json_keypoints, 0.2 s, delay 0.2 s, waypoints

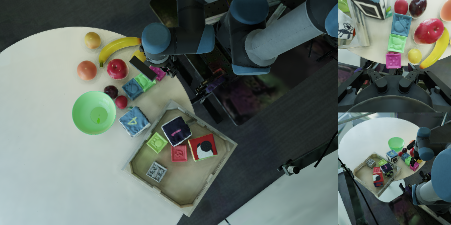R 324 -45 84, 0 0 -100, 24 -97 0, 85. Camera 461 208 1200, -6 -9 -99, -81 58 0
{"arm": {"points": [323.3, -45.0, 203.8, 311.2, 5.9, 83.7, 336.1, -96.0, 83.9]}}

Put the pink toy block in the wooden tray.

{"arm": {"points": [323.9, -45.3, 193.2, 313.2, 0.3, 73.3, 334.6, -90.2, 73.1]}}
